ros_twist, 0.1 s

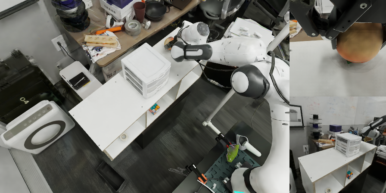R 816 -274 32, 57 -5 -82, -9 -100 0, 67. Camera 274 392 959, 35 -29 -89, -64 -77 0

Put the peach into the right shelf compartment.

twist: {linear: {x: -0.148, y: 0.014, z: 0.013}, angular: {x: 0.02, y: 0.11, z: -0.12}}
gripper: {position: 0.027}
